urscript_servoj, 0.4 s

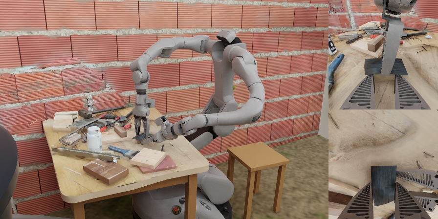R joints 13 4 -123 -44 -34 63 20, 544 64 48, 5 14 -99, -51 86 10, 60. L joints 80 53 22 -103 -32 19 -38, 529 95 22, 43 -74 -51, -86 -51 1, 56. Camera 985 1693 816, -31 -89 -34, -94 33 0
servoj([0.2191, 0.0633, -2.1449, -0.7721, -0.5895, 1.1057, 0.3419]) # right
rq_move(127) # right
servoj([1.4037, 0.9335, 0.3875, -1.8039, -0.5611, 0.3399, -0.6641]) # left
rq_move(136) # left

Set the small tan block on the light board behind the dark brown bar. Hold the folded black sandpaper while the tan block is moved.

servoj([0.2476, 0.0198, -2.1433, -0.8485, -0.5599, 1.0895, 0.3768]) # right
rq_move(141) # right
rq_move(161) # left
